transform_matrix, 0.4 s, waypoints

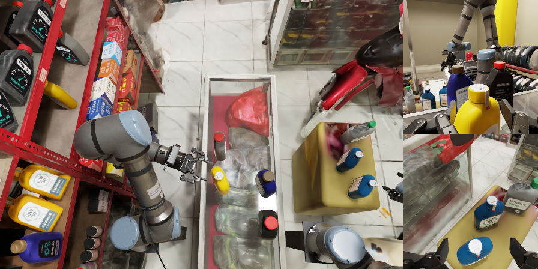R 256 -672 54, 49 41 -77, 64 -77 -1, 88. L 246 87 193, -30 -95 -9, -95 31 0, 69. Camera 20 2 1246, 34 11 -93, 5 -99 -10
right matrix: 0.595 0.635 0.492 0.256 0.484 -0.772 0.411 -0.672 0.641 -0.006 -0.767 0.054; gripper: 0.088
left matrix: -0.027 -0.952 -0.305 0.246 -0.082 0.306 -0.948 0.087 0.996 -0.001 -0.087 0.193; gripper: 0.069

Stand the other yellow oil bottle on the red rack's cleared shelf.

right matrix: 0.595 0.635 0.492 0.256 0.485 -0.772 0.411 -0.672 0.641 -0.006 -0.767 0.053; gripper: 0.087
left matrix: -0.022 -0.952 -0.306 0.229 -0.071 0.307 -0.949 0.042 0.997 0.001 -0.074 0.192
